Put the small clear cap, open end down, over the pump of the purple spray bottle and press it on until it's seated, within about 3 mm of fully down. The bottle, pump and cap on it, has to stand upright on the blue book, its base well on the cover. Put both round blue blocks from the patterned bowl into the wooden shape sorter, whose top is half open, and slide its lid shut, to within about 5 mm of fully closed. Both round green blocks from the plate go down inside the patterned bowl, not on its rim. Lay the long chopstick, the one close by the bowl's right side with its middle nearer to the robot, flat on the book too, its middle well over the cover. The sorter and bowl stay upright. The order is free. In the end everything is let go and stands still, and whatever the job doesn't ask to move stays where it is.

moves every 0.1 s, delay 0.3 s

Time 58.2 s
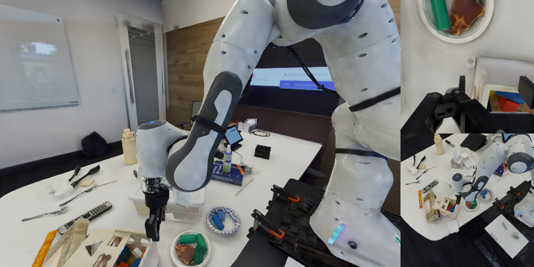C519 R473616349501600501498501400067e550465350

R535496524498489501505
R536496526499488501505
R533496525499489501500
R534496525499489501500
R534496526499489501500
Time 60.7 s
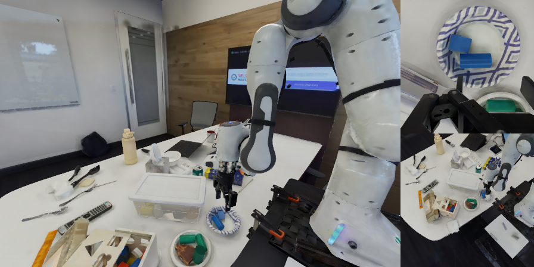C519 R526625385501600500539500408072e565459372

R492515511501497501500
R492513510501497500500
R491510509501497500500
R491509509501497500500
R491508509500497500500
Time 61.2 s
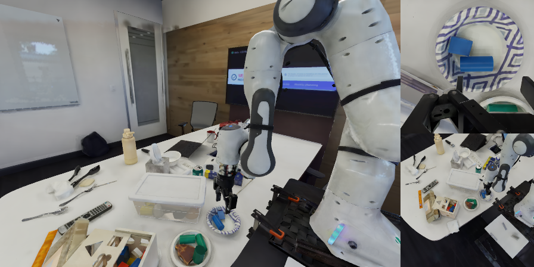C519 R527629386500600500539500408072e563462373

R492508509
R493508508
R496506506
R499504504
R500501502
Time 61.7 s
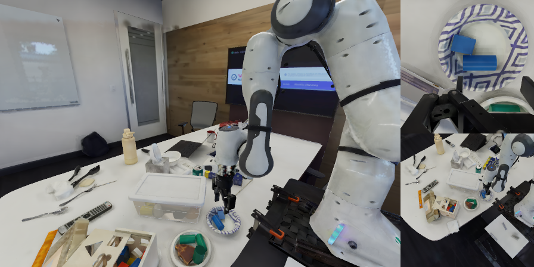C519 R525630387500600500541500409072e561463373

hold
R500498498
R500497497
R501497497
R501497498
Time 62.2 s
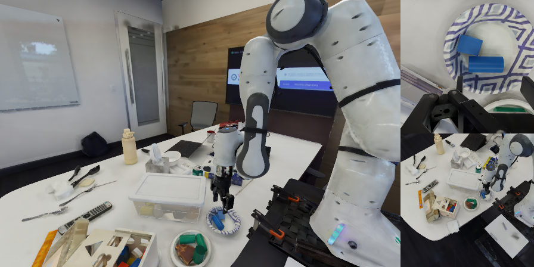C519 R524631389500600500542500409072e560465375

R502497499
R502497500
R502497500
R502497500
R501497500
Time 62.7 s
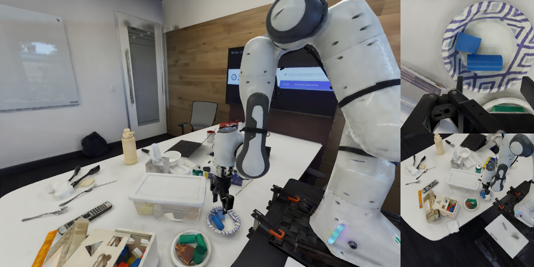C519 R524631388500600500542500409072e560465375

R501498499
R501499499
R501499498
R501500499
hold
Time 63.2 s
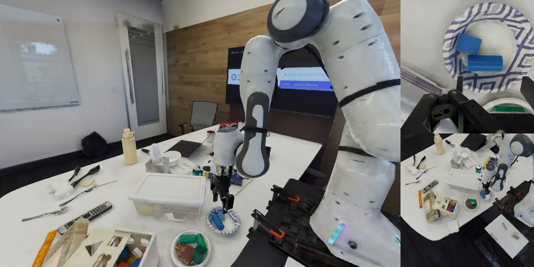C519 R524631389500600500542500409072e561464375

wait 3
R499515500
R499529501
R498539501
R496536502
R494538503
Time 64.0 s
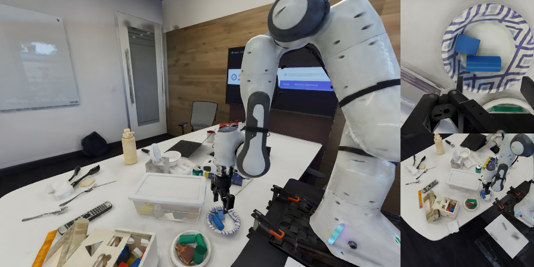C519 R525631388501600500542499409072e560465375

R493535504
R493532505
R493530505
R494527505502500502500
R494523505502500502500
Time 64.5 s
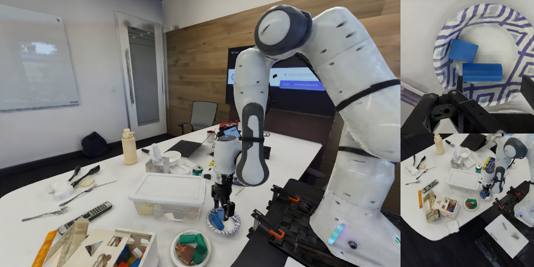C519 R526641387502600499542498409072e553472377

R495522505
R495520505
R495517505
R496518504
R497518504
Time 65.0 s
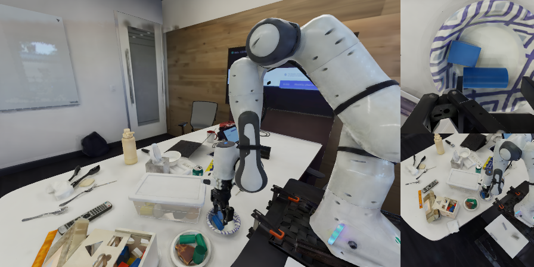C519 R525646387502600499542498409072e549477378

R497517503
R497515504
R497512504
R496511504
R496510504
